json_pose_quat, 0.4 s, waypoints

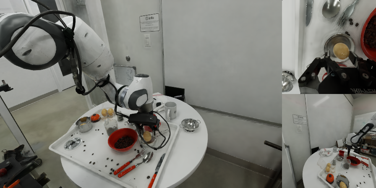R 651 -160 55, 0 0 -100, -26 96 0, 56. Camera 137 -514 610, 73 52 -44, 53 -84 -11
{"arm": {"position": [0.651, -0.160, 0.055], "rotation": [0.000, 0.133, -0.991, -0.001], "gripper": 0.056}}

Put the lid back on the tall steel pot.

{"arm": {"position": [0.647, -0.156, 0.095], "rotation": [0.001, 0.130, -0.992, 0.000]}}
